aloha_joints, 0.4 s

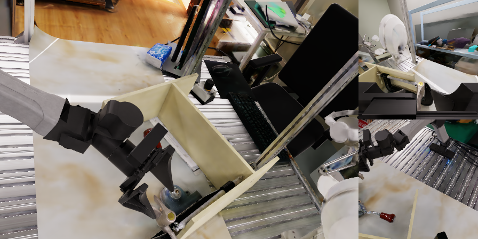R joints -18 126 103 8 27 13, 583 -257 193, 68 -69 -24, -73 -68 -10, 73. Camera 325 -509 765, 45 57 -68, 89 -30 34
[-0.308, 2.197, 1.792, 0.132, 0.471, 0.230, 0.99]

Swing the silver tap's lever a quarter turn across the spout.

[-0.305, 2.202, 1.787, 0.087, 0.487, 0.235, 0.00]
